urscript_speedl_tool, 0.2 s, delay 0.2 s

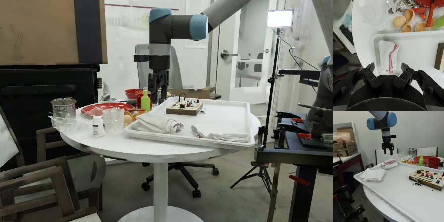R -25 183 870, -1 100 0, 35 0 94, 85. Camera 320, 0 25 97, 100 -1 0

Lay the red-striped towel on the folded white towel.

speedl(in_tool([-0.003, 0.001, 0.010, 0.00, 0.00, 0.00]), a=5)
rq_move(0)
